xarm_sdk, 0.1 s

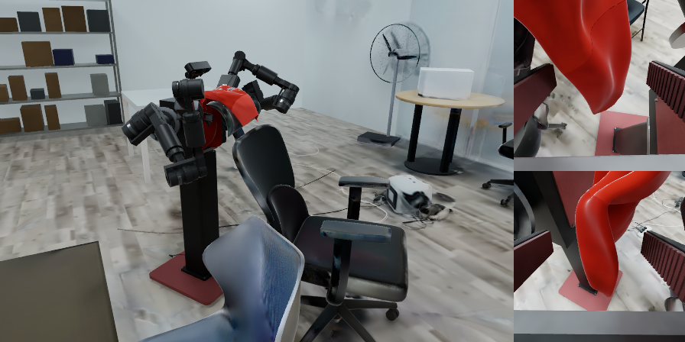R 178 -233 1004, -41 73 -54, 89 46 -4, 86. L 143 -72 1020, 12 -71 -69, -99 -17 0, 86. Camera 1330 -1475 1393, -53 78 -34, 83 56 0
right.set_servo_cartesian([178.1, -232.7, 1003.5, -175.9, -57.1, 114.2])
right.set_gripper_position(850)
left.set_servo_cartesian([142.8, -71.9, 1019.9, -180.0, -46.5, -80.2])
left.set_gripper_position(850)

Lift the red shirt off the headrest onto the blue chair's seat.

right.set_servo_cartesian([173.9, -224.4, 1005.8, -180.6, -58.3, 120.4])
left.set_servo_cartesian([143.2, -76.3, 1015.4, -179.9, -46.4, -80.4])
